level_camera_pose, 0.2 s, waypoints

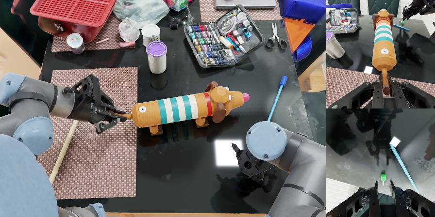R 318 809 300, 43 86 25, -50 0 86, 31. L -138 767 392, 69 71 13, 18 0 -98, 15. Camera 854, -2 88 48, 100 2 0
R580702325543586525450500586031 L466692348569571513518500402015

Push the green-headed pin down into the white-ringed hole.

R582709326543586525450500586031 L466692348569571513518500402000
